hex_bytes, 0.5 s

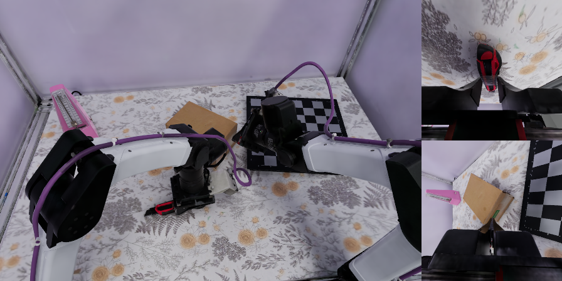R 63 595 503, -41 51 75, 80 59 3, 0. L -90 695 355, -3 100 -2, 21 -1 -98, 35. Camera 718, -1 77 64, 100 1 0

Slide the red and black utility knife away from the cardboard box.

800800800800800800FFF8278A483D8097FD39DFFF
